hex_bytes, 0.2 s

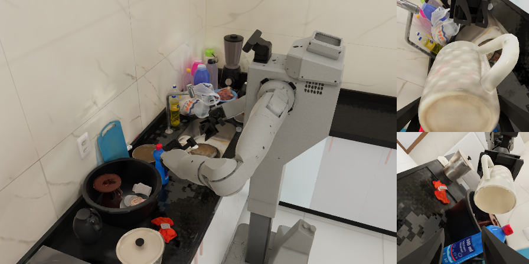R 32 1094 1554, -33 9 -94, -60 -79 14, 39. L -82 1039 1378, 20 36 91, 62 68 -41, 73. Camera 1504, 0 56 83, 100 0 0

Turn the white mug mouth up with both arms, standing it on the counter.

8607EC7F974C87A7F78E68A18708C68838DE85AA73
